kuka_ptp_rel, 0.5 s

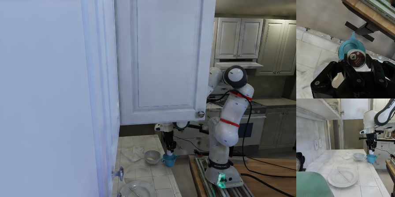R joints -1 -22 -23 -164 -23 136 -34, 286 -132 128, -14 -8 -99, -51 86 0, 50. Camera 411 880 770, 3 -97 -25, -100 -3 0

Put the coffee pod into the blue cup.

PTP_REL {A1 0.41, A2 0.03, A3 -0.42, A4 0.07, A5 -0.17, A6 -0.01, A7 0.16}
GRIP(9.9)
